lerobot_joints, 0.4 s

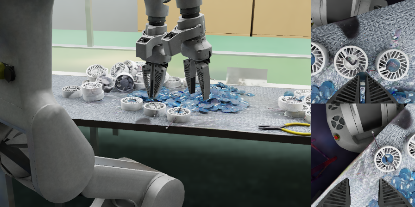R joints 32 -22 -133 -97 8 6 55, 528 -73 107, 17 -5 -99, 29 96 0, 59. L joints -21 19 134 -73 -7 -31 -57, 534 122 56, 0 6 -100, -22 97 6, 10. Camera -469 -793 515, 70 63 -34, 67 -74 0
{"right_j1.pos": 31.9, "right_j2.pos": -21.7, "right_j3.pos": -133.4, "right_j4.pos": -97.2, "right_j5.pos": 8.2, "right_j6.pos": 6.4, "right_j7.pos": 54.7, "right_grip.pos": 49, "left_j1.pos": -21.1, "left_j2.pos": 18.9, "left_j3.pos": 133.8, "left_j4.pos": -73.1, "left_j5.pos": -6.7, "left_j6.pos": -30.8, "left_j7.pos": -56.7, "left_grip.pos": 9}

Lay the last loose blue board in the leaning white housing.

{"right_j1.pos": 31.9, "right_j2.pos": -21.7, "right_j3.pos": -133.4, "right_j4.pos": -97.2, "right_j5.pos": 8.2, "right_j6.pos": 6.4, "right_j7.pos": 54.7, "right_grip.pos": 50, "left_j1.pos": -21.6, "left_j2.pos": 20.7, "left_j3.pos": 133.6, "left_j4.pos": -80.6, "left_j5.pos": -7.0, "left_j6.pos": -25.2, "left_j7.pos": -53.3, "left_grip.pos": 7}
